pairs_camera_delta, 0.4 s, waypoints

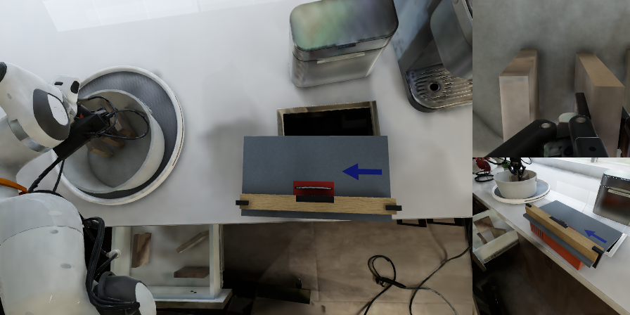R -385 -70 876, 19 23 96, -81 59 2, 17. Camera 881, -16 -18 -97

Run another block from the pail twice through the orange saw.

position x=-1 y=+0 z=-5 rotation rx=+0.1 ry=+0.0 rz=-0.1 grip=-17
